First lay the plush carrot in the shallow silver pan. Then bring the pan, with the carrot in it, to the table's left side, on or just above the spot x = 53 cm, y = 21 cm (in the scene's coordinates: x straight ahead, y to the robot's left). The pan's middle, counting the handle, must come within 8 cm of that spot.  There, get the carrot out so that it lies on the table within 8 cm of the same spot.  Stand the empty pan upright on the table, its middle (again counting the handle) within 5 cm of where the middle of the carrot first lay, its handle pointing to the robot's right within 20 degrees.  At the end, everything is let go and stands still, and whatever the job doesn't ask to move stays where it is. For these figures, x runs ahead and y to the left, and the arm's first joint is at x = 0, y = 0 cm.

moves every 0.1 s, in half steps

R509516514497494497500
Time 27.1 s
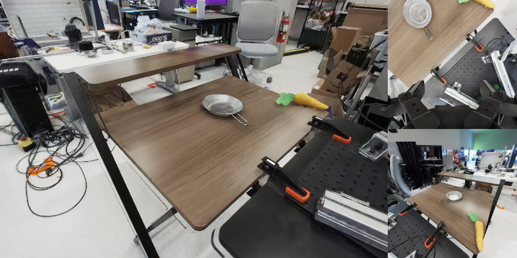C535 R569490348497600503600503497085

R518532527494486493500
R539564555494472493500
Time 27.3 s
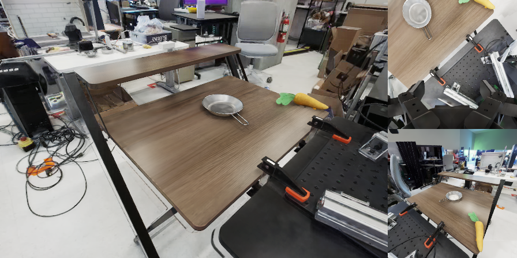C535 R570491349498600502600502498085

R555594580495458495500
R570620601497448497500
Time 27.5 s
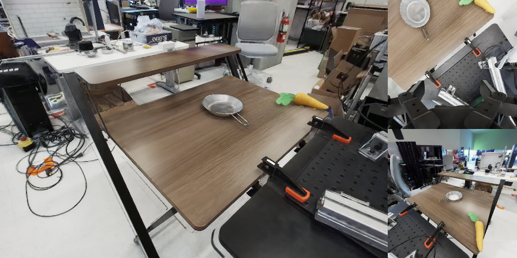C535 R573496354499600501600501507085

R579636613498442498500
R584646620498438498494
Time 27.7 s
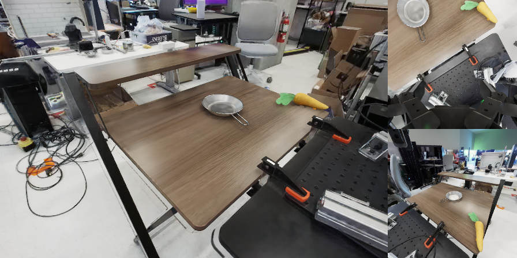C535 R577504361500600501598500519085

R587650622498436498494
R589652623498434498493
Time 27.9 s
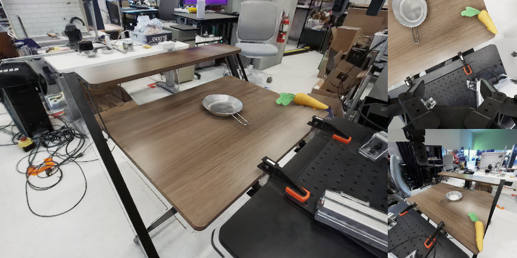C535 R582512369500600501595500532082

R589652623498434498490
R591652623498434500495
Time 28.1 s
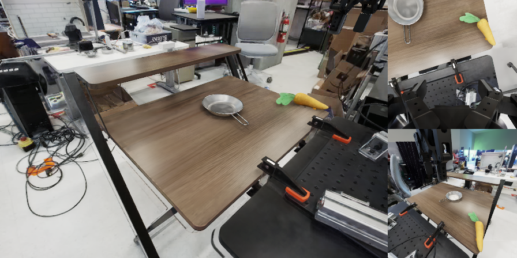C535 R587521377500600501589500545078

R591654623498434500500
R591654623498434500500
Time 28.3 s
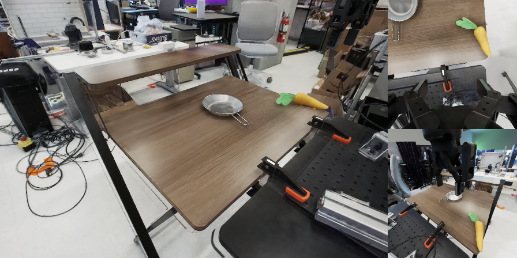C535 R593530385500600500582500557075

R589654621498434500500
R586652620498436500500
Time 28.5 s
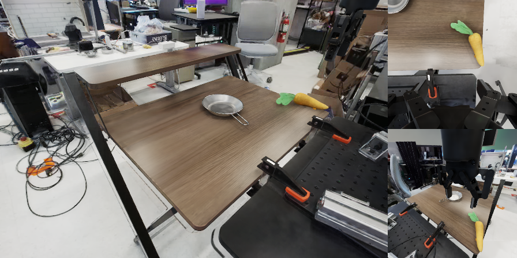C535 R597537391500600500576500565075

R586650620500436500500
R575630604500444500500
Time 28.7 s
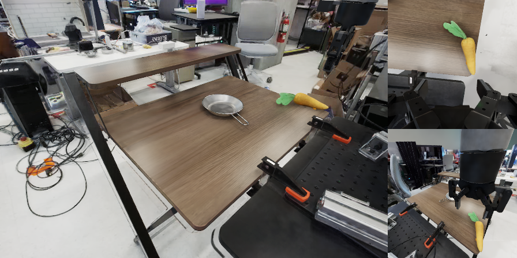C535 R603547400500600500564500577075

R563610588500454500500
R544576560500468500500
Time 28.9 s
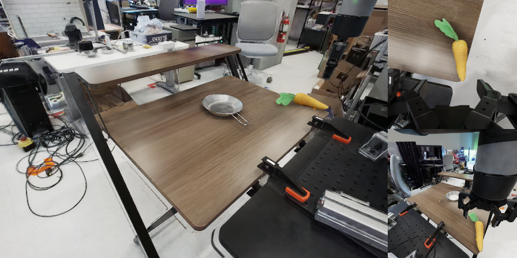C535 R606553404500600500557500582075

R527550537498480500500
R517528519498490500500
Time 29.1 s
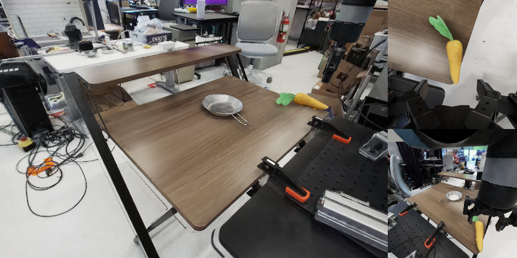C535 R609558408500600500551500586075

R508516508
R505510503
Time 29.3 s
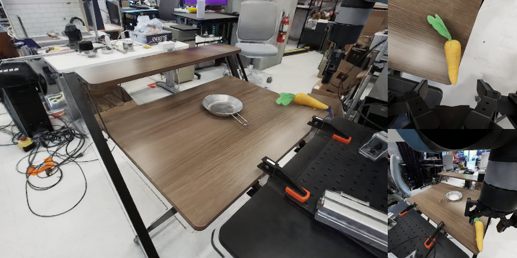C535 R610559409500600500550500586075

R502506500
R502504498
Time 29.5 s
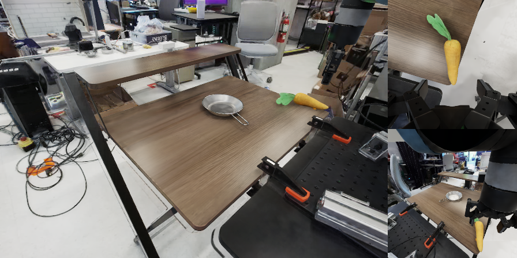C535 R610559409500600500550500587075

hold
hold
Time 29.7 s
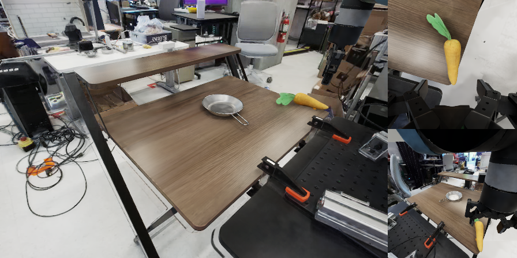C535 R610559409500600500550500587075

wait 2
R485524507
R472548514500498500500
R460590523500496500495
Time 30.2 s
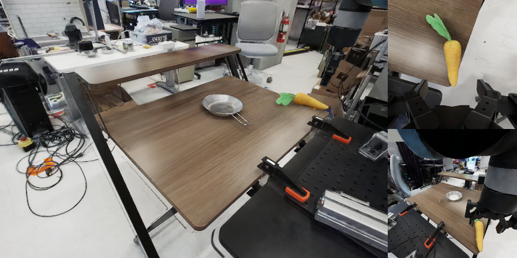C535 R609562410500600500550500587075

R451624529500494500495
R459622526502496500493
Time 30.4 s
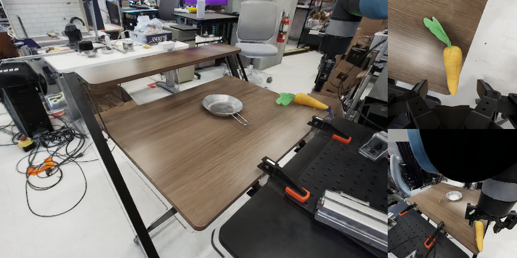C535 R606568411500600499549501587073

R469610517
R480576511
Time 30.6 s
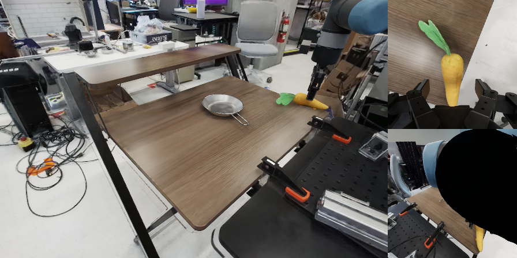C535 R604576413500600500549500587069

R489548505
R492526502500500500460
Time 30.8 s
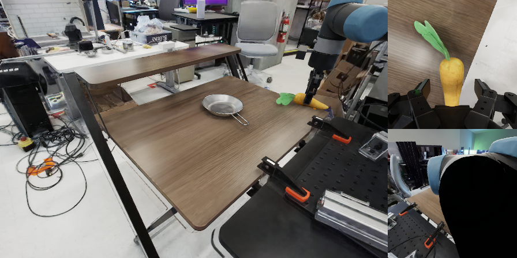C535 R604579413500600500548500587068

R494512501500500500460
R496506499500500500460
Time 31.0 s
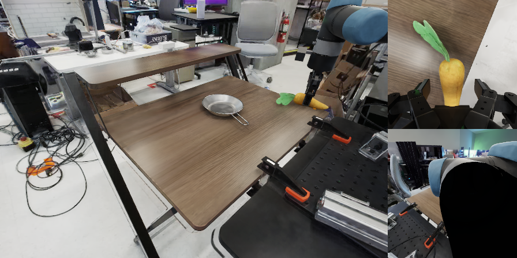C535 R604580413500600500549500587062

R496502499
R496500501500498500460
